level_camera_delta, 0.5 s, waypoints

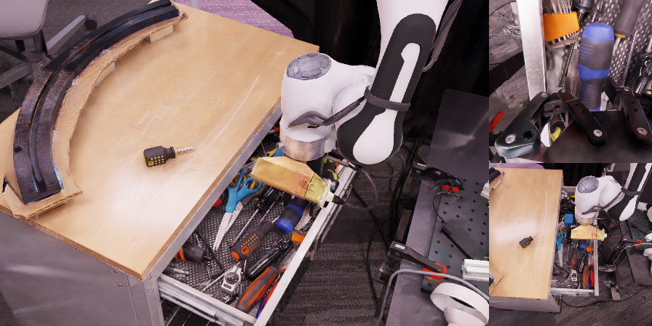R 111 927 777, 3 100 0, -89 2 46, 47. Camera 827, 0 72 69, 100 0 0

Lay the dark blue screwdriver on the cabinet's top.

R498498498499500503453
